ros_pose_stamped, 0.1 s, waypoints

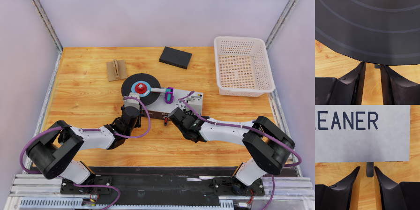R 267 -123 45, 71 -14 -69, -15 -99 5, 21. L 305 121 61, 85 -17 -49, -18 -98 2, 24. Camera -171 17 974, 50 1 -87, 1 -100 0
right_pose: {position: {x: 0.2672, y: -0.1233, z: 0.0454}, orientation: {x: 0.917, y: -0.062, z: 0.391, w: 0.052}}
right_gripper: {position: 0.0206}
left_pose: {position: {x: 0.3048, y: 0.1208, z: 0.0606}, orientation: {x: 0.861, y: -0.072, z: 0.500, w: 0.055}}
left_gripper: {position: 0.0238}

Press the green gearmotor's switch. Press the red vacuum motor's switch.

right_pose: {position: {x: 0.2711, y: -0.1092, z: 0.0531}, orientation: {x: 0.916, y: -0.068, z: 0.393, w: 0.027}}
right_gripper: {position: 0.0196}
left_pose: {position: {x: 0.3055, y: 0.1280, z: 0.0616}, orientation: {x: 0.862, y: -0.072, z: 0.500, w: 0.043}}
left_gripper: {position: 0.0239}
